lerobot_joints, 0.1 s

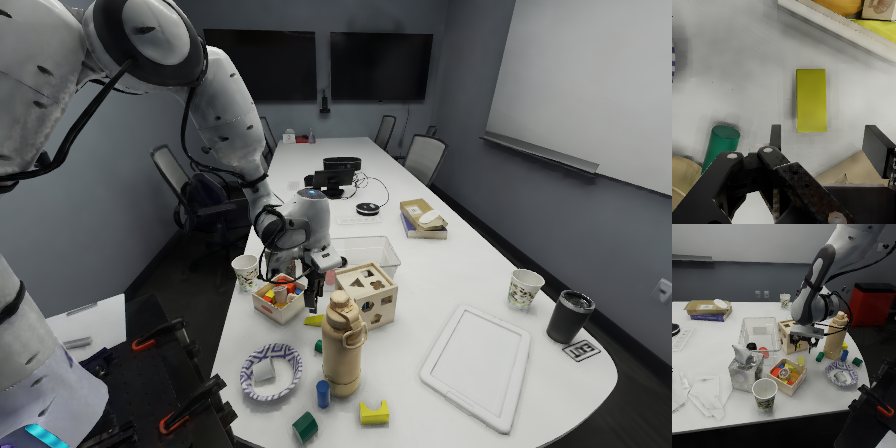R joints 11 41 -9 -124 22 164 37, 531 -5 83, 0 1 -100, 82 57 0, 64. Camera 158 -478 657, 61 64 -46, 72 -69 0
{"j1.pos": 11.4, "j2.pos": 40.9, "j3.pos": -9.1, "j4.pos": -124.2, "j5.pos": 22.1, "j6.pos": 163.9, "j7.pos": 37.5, "grip.pos": 73}

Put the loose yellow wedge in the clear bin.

{"j1.pos": 11.5, "j2.pos": 41.1, "j3.pos": -9.2, "j4.pos": -124.2, "j5.pos": 22.1, "j6.pos": 164.2, "j7.pos": 37.2, "grip.pos": 72}
